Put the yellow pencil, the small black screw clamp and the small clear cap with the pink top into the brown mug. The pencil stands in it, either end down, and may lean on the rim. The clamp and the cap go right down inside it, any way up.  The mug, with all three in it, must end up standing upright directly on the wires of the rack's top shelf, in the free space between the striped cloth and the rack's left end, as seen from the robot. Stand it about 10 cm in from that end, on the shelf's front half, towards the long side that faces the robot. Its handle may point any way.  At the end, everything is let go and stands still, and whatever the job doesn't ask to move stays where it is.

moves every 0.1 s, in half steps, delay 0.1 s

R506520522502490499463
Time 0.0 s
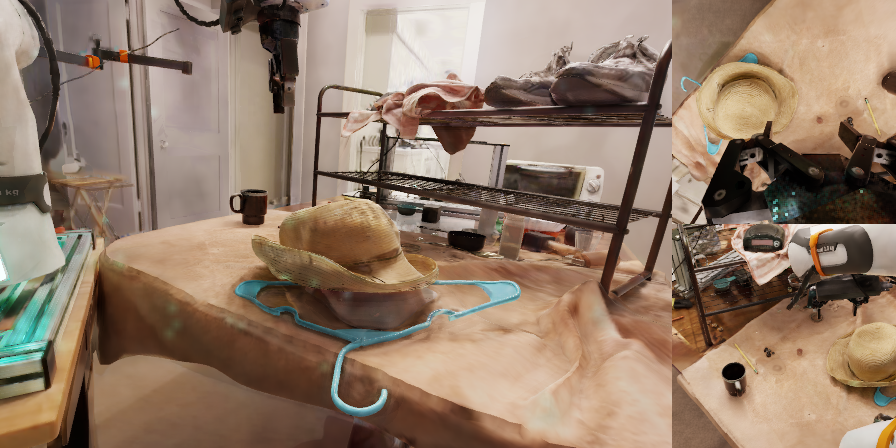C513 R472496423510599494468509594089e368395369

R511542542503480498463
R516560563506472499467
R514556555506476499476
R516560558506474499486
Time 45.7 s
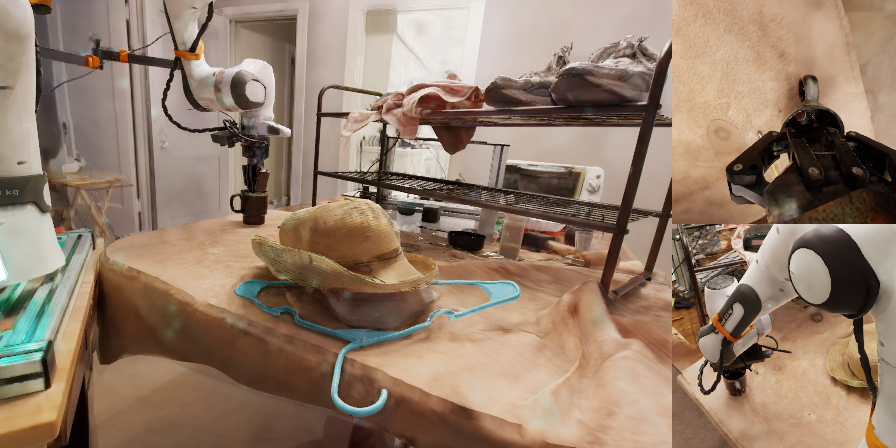C513 R444551490500600501445500583027e407408410

hold
hold
hold
hold
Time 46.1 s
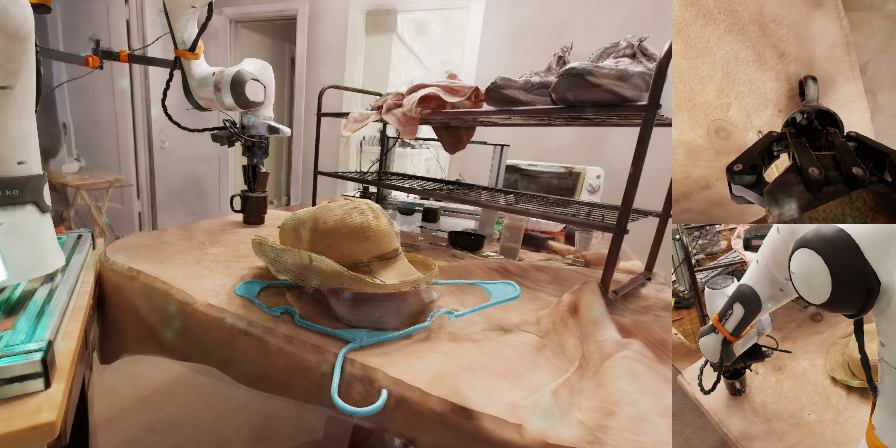C513 R444551490500600500445500583027e406407410

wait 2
R501460502
R501420502
R507390500500498500500
R513374499
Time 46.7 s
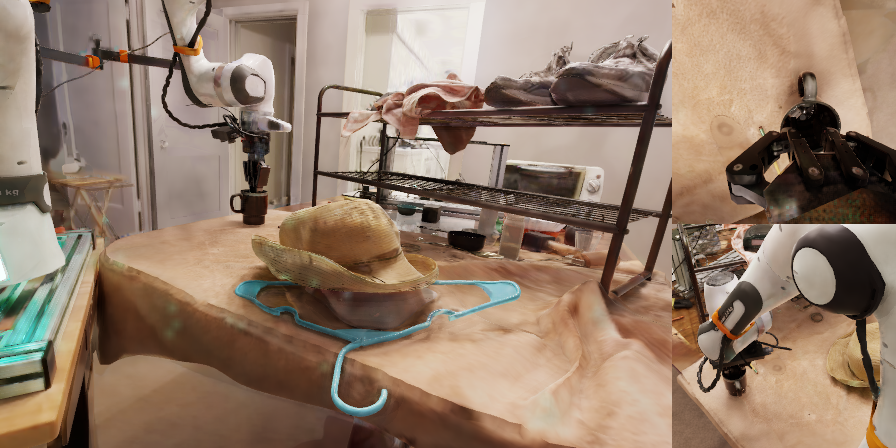C513 R445546491502600501445500583027e405406408

R532402500501492502500
R549438501503488501500
R564478502504484502500
R570504505504484502500
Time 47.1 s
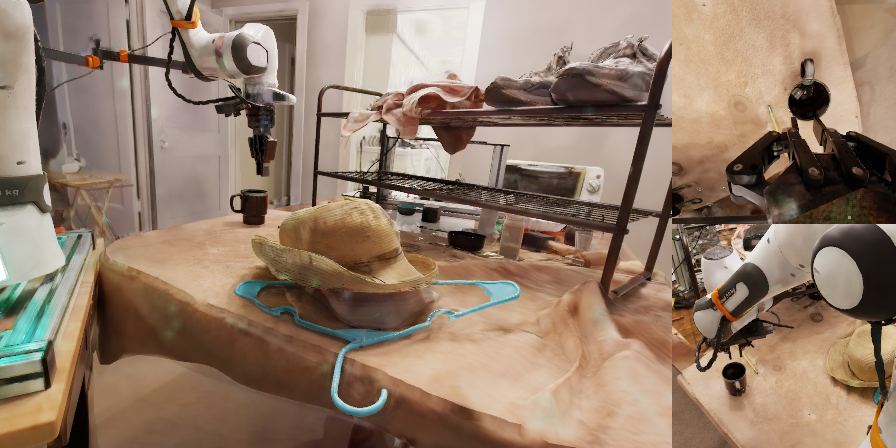C513 R451531491506600503443501582027e400401401

R573526510504482502500
R574540519504480500500
R568558525506478499500
R563570528507478496500
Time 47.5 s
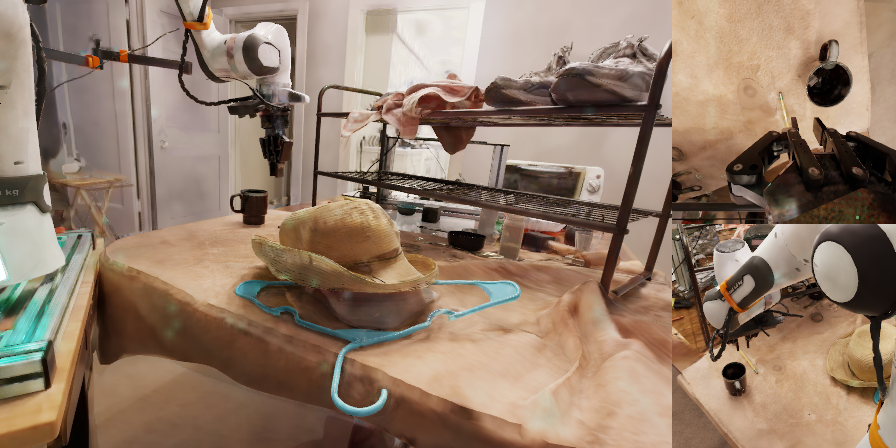C513 R460532489507600505437500578027e403403402

R555580526507478496500
R552584525507480496500
R544582523505480497500
R541574522504482495500
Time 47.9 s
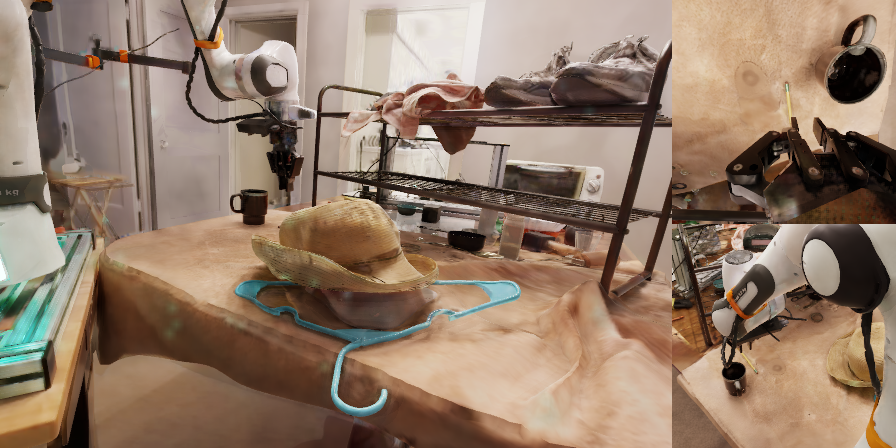C513 R467543491509599510430499571027e410407406

R535564521504484495500
R530546519503488498500
R526538517503490498500
R525534515503490498500
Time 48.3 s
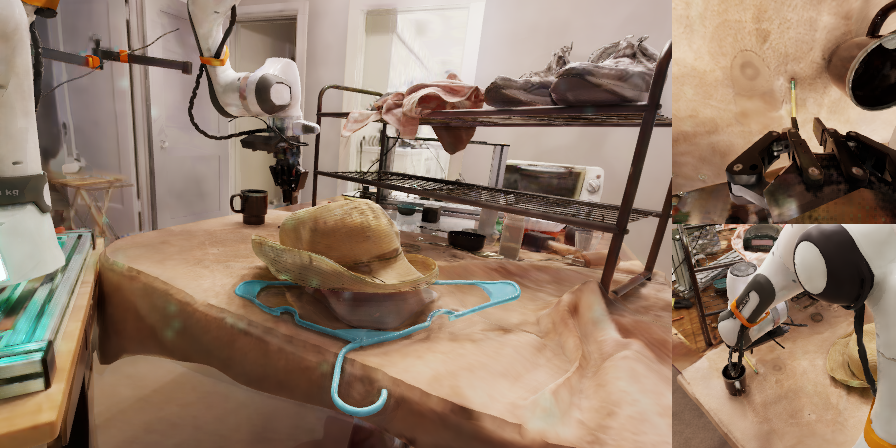C513 R469549492510599511427500568027e414411409

R524532514502490499500
R524534514502492499500
R524532514502492499500
R526534513502492499500
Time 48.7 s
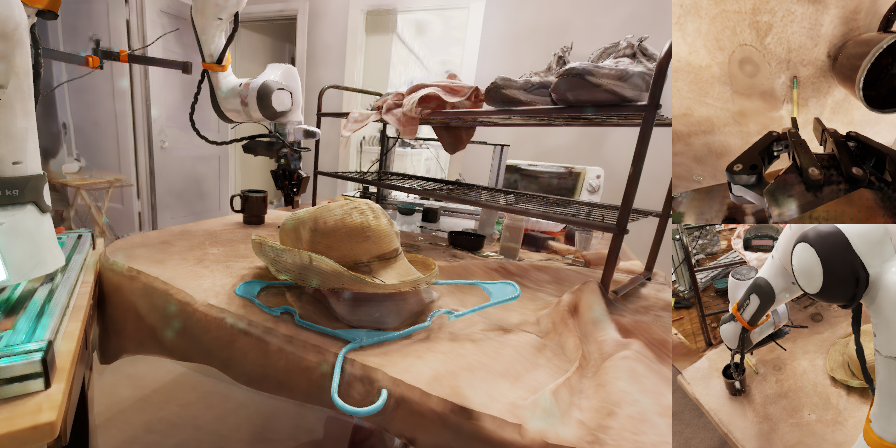C513 R470552493510599512426499567027e415413411

R525534511502492499500
R523528512502492499500
R520522511502492499500
R518518510502494499500
